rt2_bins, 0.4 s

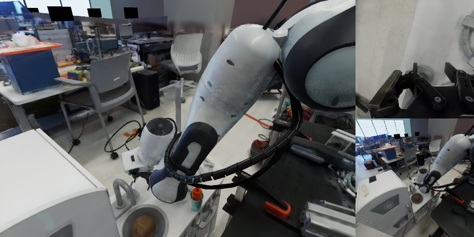R 705 136 54, 37 -3 -93, -88 -33 -34, 56. Camera 270 427 631, 57 -65 -49, -75 -66 0

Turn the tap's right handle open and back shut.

0 127 128 127 127 129 129 91
